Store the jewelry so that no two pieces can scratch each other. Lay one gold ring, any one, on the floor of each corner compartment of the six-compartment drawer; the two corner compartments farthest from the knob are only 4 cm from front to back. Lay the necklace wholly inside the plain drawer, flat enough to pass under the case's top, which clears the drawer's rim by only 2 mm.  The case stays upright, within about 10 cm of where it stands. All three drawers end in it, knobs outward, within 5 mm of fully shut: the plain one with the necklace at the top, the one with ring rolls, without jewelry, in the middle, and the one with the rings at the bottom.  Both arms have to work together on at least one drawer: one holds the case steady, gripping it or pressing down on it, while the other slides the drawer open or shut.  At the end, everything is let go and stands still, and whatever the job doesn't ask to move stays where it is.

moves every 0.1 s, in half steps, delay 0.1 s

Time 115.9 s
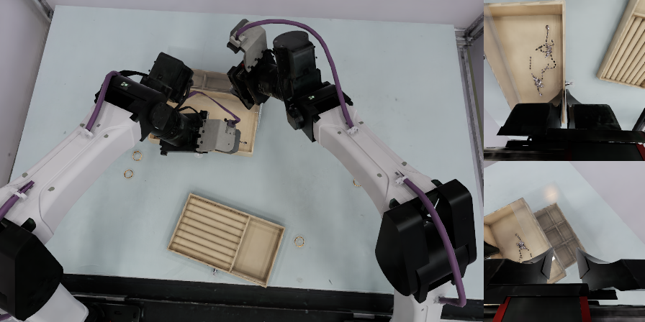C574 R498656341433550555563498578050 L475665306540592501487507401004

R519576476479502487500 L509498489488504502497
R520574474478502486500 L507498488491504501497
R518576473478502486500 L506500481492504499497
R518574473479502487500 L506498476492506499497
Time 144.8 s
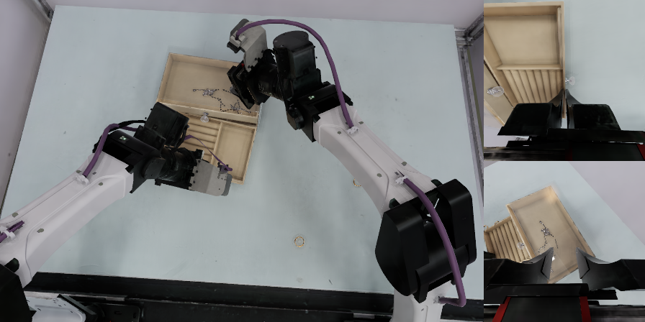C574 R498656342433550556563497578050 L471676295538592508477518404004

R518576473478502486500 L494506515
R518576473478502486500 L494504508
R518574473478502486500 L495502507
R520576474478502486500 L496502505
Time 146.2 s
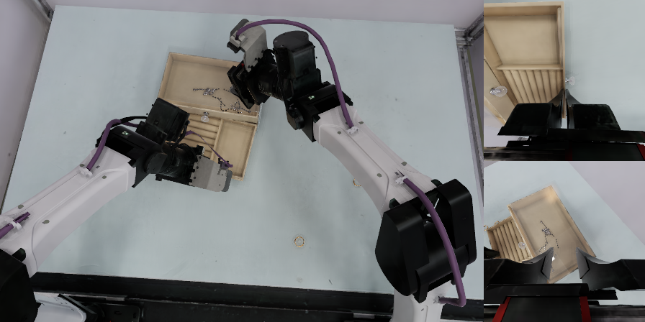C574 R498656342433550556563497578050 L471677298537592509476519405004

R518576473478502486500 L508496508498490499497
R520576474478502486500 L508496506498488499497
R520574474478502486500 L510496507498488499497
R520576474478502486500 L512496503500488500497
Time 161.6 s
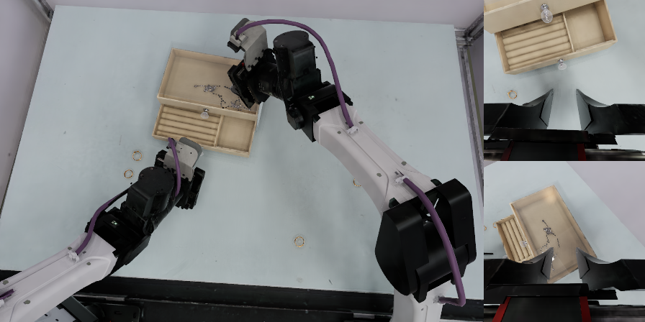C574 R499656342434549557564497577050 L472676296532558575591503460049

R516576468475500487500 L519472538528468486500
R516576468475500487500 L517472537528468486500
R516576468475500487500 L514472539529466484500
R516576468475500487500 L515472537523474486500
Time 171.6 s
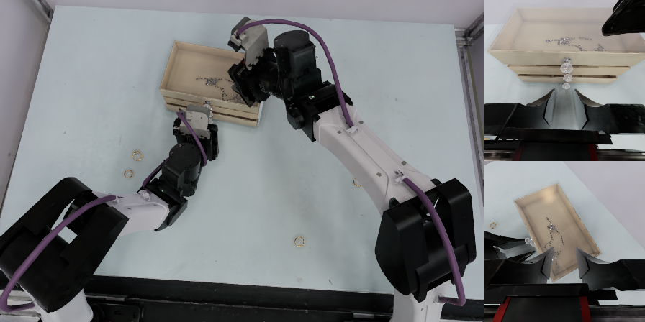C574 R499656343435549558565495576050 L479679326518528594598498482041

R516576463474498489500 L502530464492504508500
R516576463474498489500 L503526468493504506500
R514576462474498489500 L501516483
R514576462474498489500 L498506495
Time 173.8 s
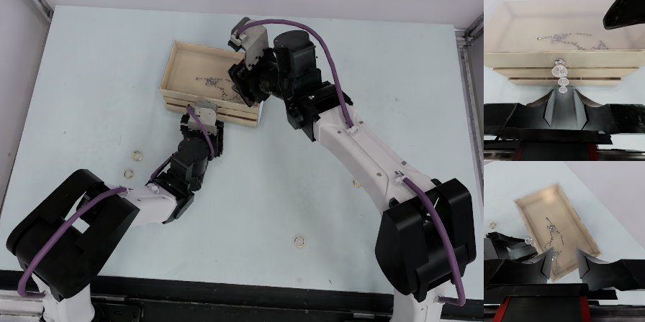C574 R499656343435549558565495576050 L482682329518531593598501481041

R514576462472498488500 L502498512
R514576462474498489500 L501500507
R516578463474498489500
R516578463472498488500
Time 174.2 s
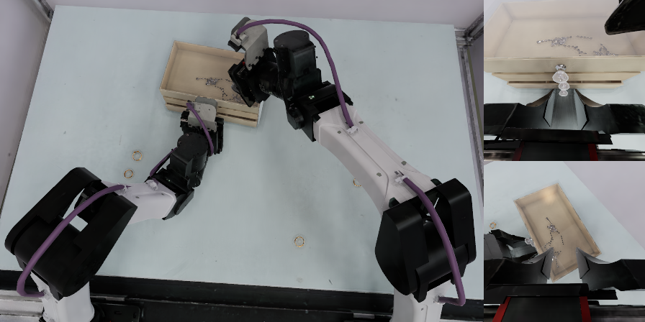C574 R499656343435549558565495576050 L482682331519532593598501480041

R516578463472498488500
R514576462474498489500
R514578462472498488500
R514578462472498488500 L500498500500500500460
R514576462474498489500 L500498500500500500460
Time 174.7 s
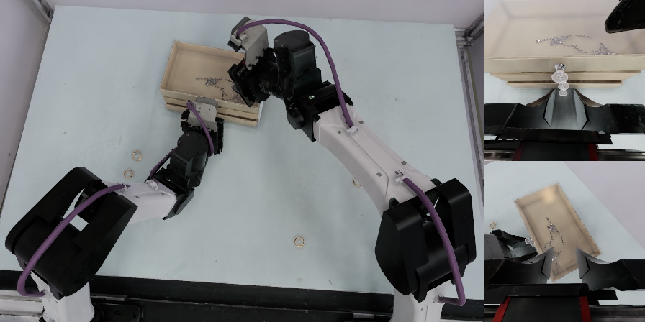C574 R499656343435549558565495576050 L482682330519532593598501480028

R514576462474498489500 L500498500500500500473
R514576462474498489500 L503498499500500500483
R514578462474498489500 L503498499500500500483
R514578462472498488500 L503498499500500500483
R514578462472498488500
R514576462474498489500
R514576462474498489500
R514578462472498488500
R514578462472498488500 L501498492
R516576463474498489500 L500498485
R516576463474498489500 L494500463
R516576463474498489500 L486500442
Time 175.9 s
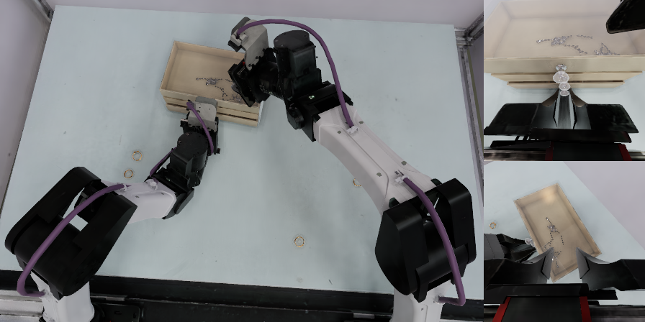C574 R499656343435549558565495576050 L482682331519532593598501480018

R514578462472498488500 L482498420
R514578462472498488500 L478498413
R514576462474498489500 L482498419
R514578462474498489500 L482498425
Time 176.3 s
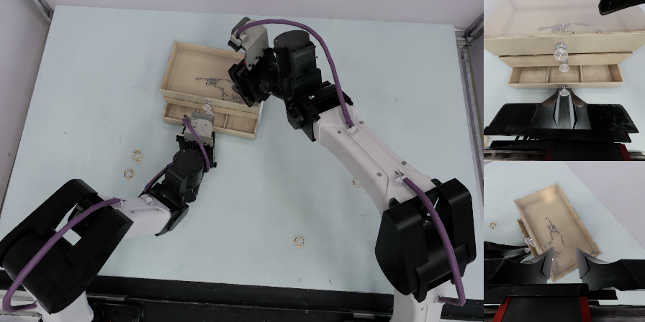C574 R499656343435549558565495576050 L480682321519532593598501479018

R514576462474498489500 L483498432
R514578462472498488500 L483498437
R514578462472498488500 L486498455
R514578462472498488500 L488498458
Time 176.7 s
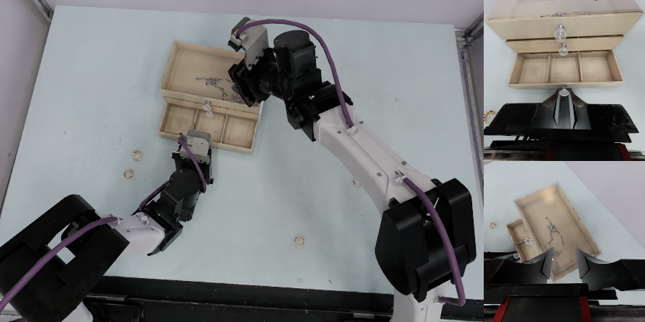C574 R499656343435549558565495576050 L478682311519532593598502479018

R514576462474498489500 L489498460
R514576462474498489500 L488498458
R514576462474498489500 L489498465
R516576463474498489500 L489498469
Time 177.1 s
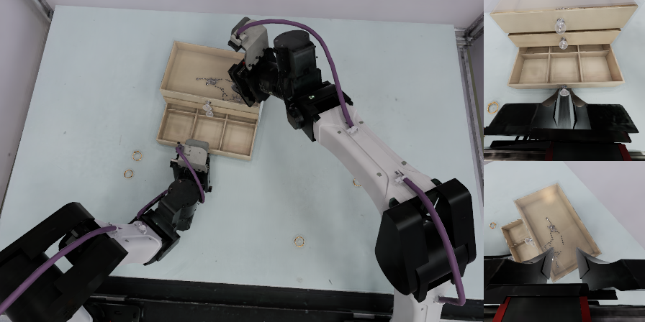C574 R499656343435549558565495576050 L478682308519532593598502480018

R516578463472498488500 L488498471
R514578462472498488500 L487498469
R514576462474498489500 L488498467
R514576462474498489500 L488498467
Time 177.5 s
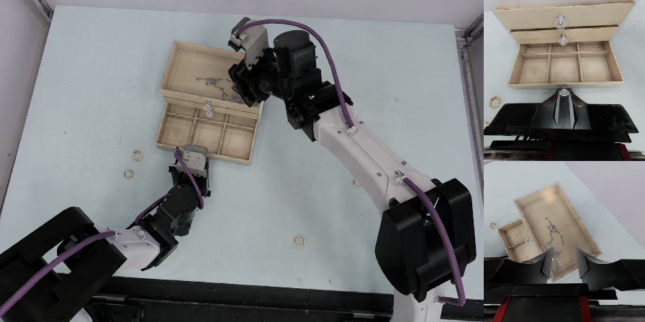C574 R499656343435549558565495576050 L477682305519532593598502480018

R514576462474498489500 L490498472
R514576462472498488500 L492498479
R514578462472498488500 L492498483
R516578463474498489500 L491498485
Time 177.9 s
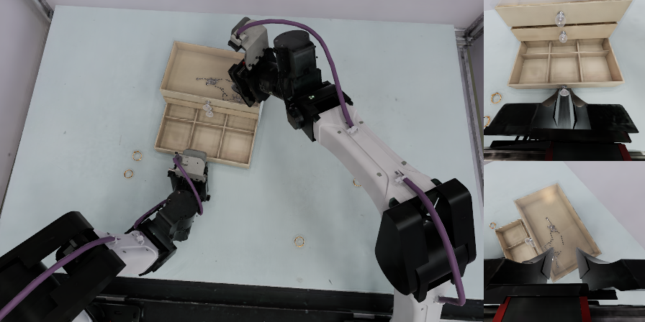C574 R499656343435549558565495576050 L477682304519532593598502480018

R514578462474498489500 L491498485
R514578462474498489500 L491498485
R514576462474498489500 L492498488
R514578462474498489500 L495496496
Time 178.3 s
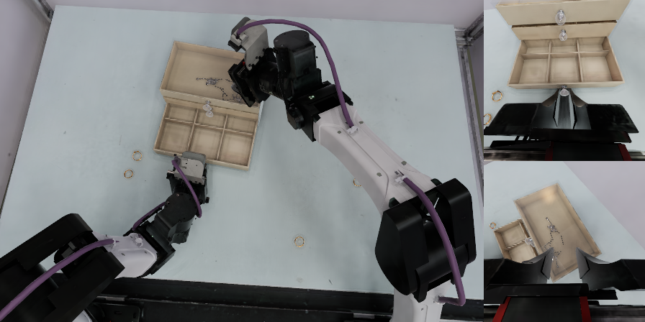C574 R499656343435549558565495576050 L476682302519532593598502479018

R514576462474498489500 L496496500
R514578462472498488500 L497498503
R516578463474498489500 L497498503
R516578463474498489500 L497498503
R514576462474498489500 L498498504
R514576462474498489500 L499498502
R514578462474498489500 L499496502
R514578462474498489500
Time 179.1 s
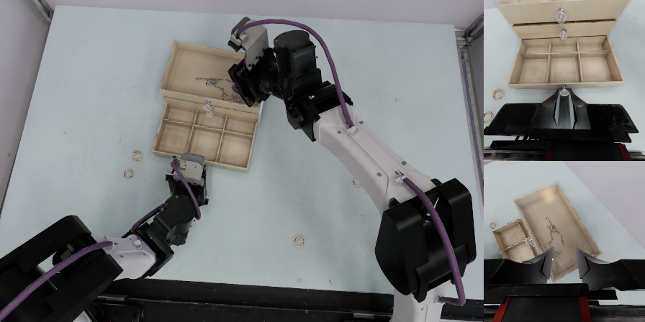C574 R499656343435549558565495576050 L476682301519532593598501479018

R514576462474498489500
R514578462474498489500
R516576463474498489500
R514578462472498488500 L499498502501500498523
R514576462474498489500 L499498502501500498523
R514576462474498489500 L499498502503500499522
R516578463474498489500
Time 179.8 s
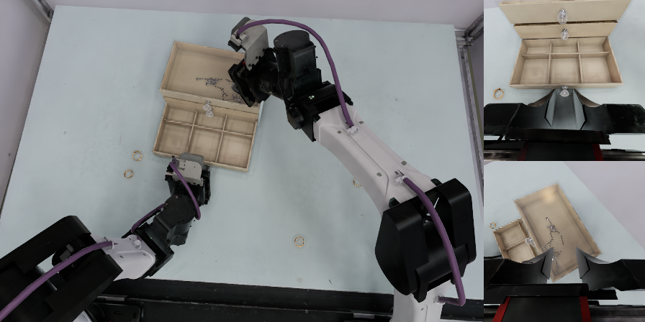C574 R499656343435549558565495576050 L476682302518532593598501480040

R514576462474498489500
R514578462474498489500
R514578462472498488500 L501504498
R516550468477498492500 L501506498
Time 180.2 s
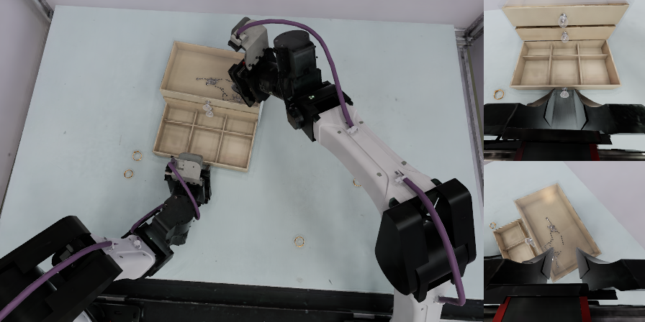C574 R499656343435549558565495576050 L476681302519531593598500481040

R516522472480498496500 L502506496
R517492470483498499500 L497498481
R516464468486500503500 L493490465497502503500
R518450468488500503500 L492484462
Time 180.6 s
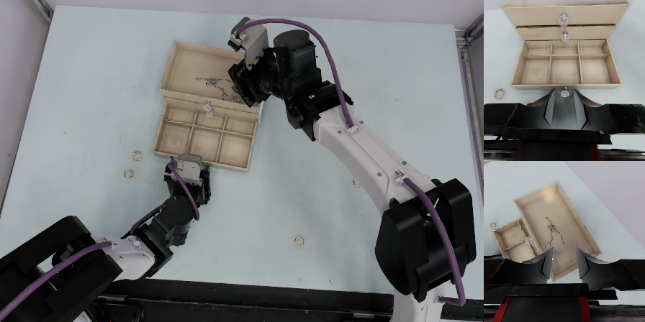C574 R499656343435550557565496576050 L475682300519532593598501480040

R526452444487504501490 L486464477490500502500
R533452423487510499490 L475460492483500504500
R540452406489516495493 L463464495473500508500
R530450424493514497500 L468482497473500508500
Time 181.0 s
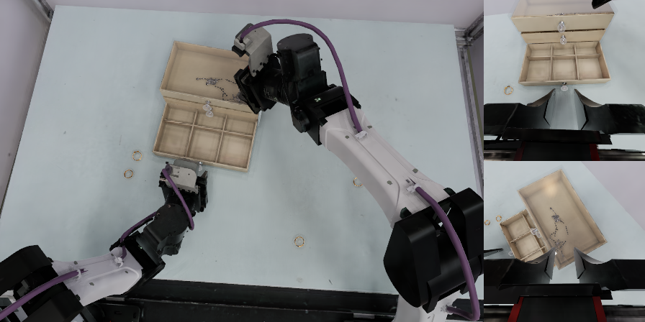C574 R503656335438557554566500575041 L474674297521532593598500478040

R528450429494518498500 L467498501465502511500
R520450428498518499500 L464506502460506513500
R523444416499520497500 L454498506455506514500
R513426438507516503500 L466490503464506509500
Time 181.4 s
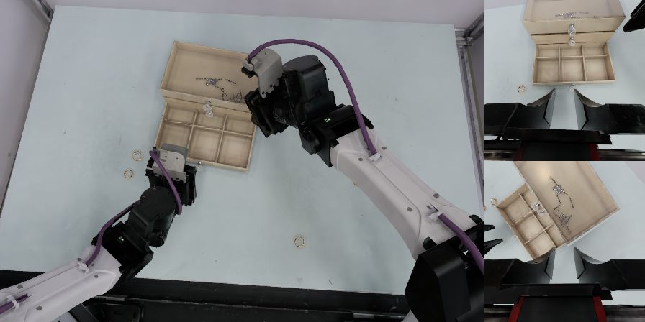C574 R511661320449570551573503569040 L467670299518545588598500480040

R512422446511516505500 L462500501461510510500
R517436444509518504500 L452516499456512512500
R521452435504520502500 L439518505453512513500
R520460428502520501500 L434510511454512511500
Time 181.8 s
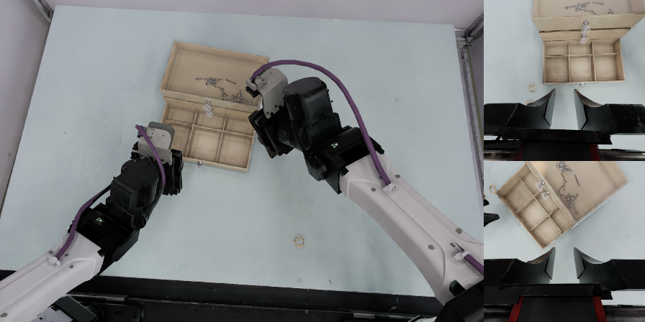C574 R515660309456574552577501564040 L459669302517558579598500479040

R519464430504522502500 L438512508452516510500
R518466438505522504500 L445518503454516511500
R519472439503522503500 L442530497451516512500
R519476441503522503500 L441536495450516511500
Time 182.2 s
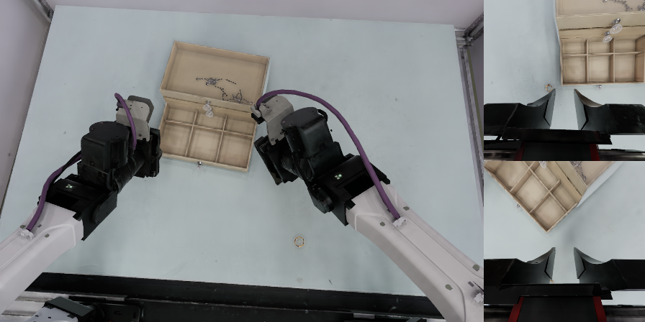C574 R518662298464578550581500559040 L450668307515570570598501478040

R517478444503522503500 L445534496452514510500
R518482438502522505500 L451532497457512508500
R518482438502524505500 L460528492461512505500
R517482444502524505500 L467524490466512503500
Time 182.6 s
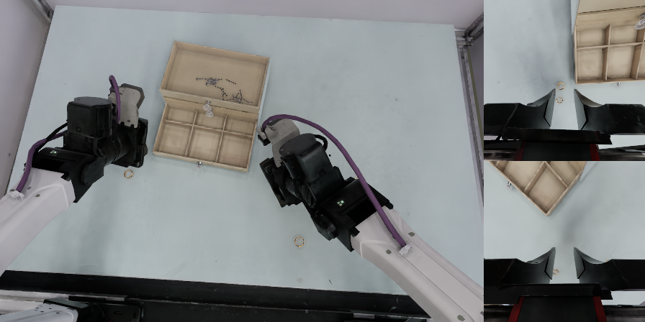C574 R523667285473583548586498551040 L440673309512583554596502474040

R518486442502524505500 L479516489475510502500
R519490441502524505500 L490508487483508499500
R519492441499524506500 L500502485487506499500
R516492442499524506500 L501500492491504496500
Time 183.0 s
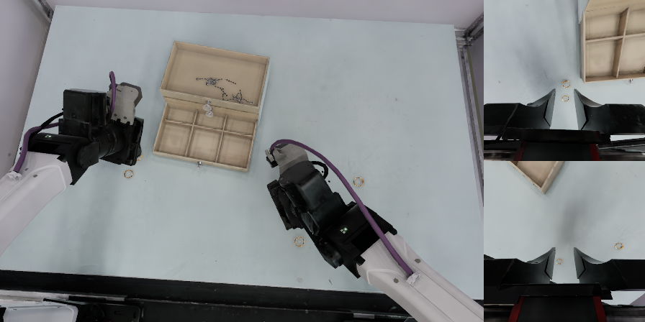C574 R528670273481587545590497545040 L437675309512587547596502471040

R513490449501524507500 L502498494493502497500
R513494453501522507500 L502498496493502497500
R510492461503520508500 L501498498493502497500
R507488473505518509500
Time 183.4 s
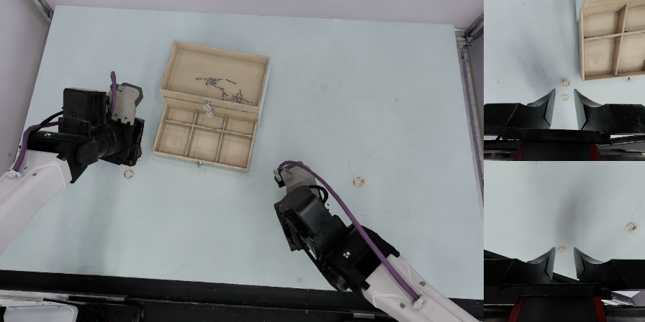C574 R531673264486590542593497538040 L438675309513588545595501470040

R502484481505516509500 L498502495
R499482487507514509500 L501502494
R498482490507512509500
R498484490509510510500
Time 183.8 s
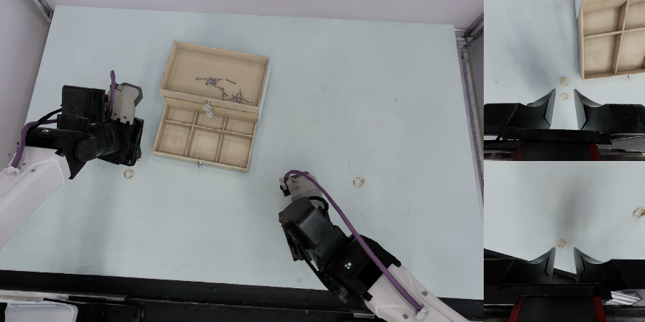C574 R533675260489591540594496533040 L438675308514589543595500470040

R497482492509510510500
R496482494509510510500
R493482495509508510500
R493480501509508510500
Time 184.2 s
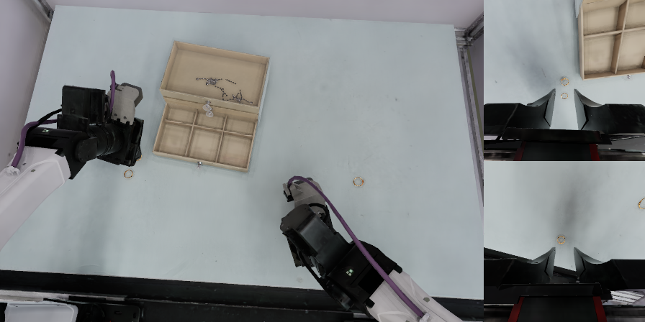C574 R534676257491592539595497531040 L438675308514589543595500469040

R491478505509506508500
R490476509511506509500
R489476511511504509500
R486476512512504512500
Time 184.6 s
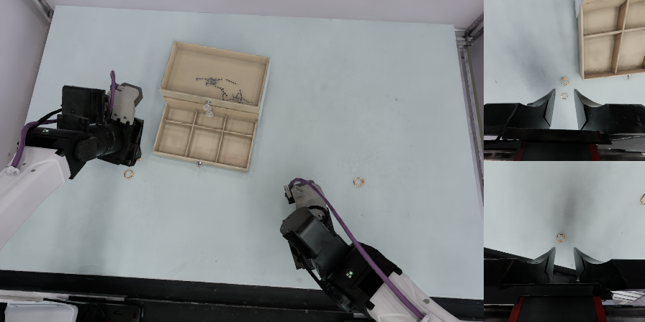C574 R535676256492592538595496531040 L438675308514589543595500469040

R488476512512504512500
R488478512511504509500
R489484511508502508500
R492494508505502504500
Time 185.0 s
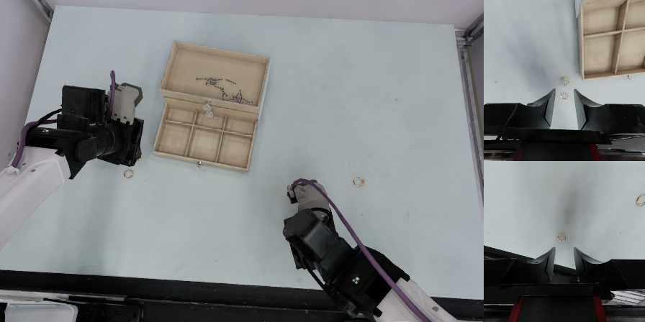C574 R534673257489590542596498529040 L438675308514589543595500469040

R493498506
R496498505
R497500503
hold
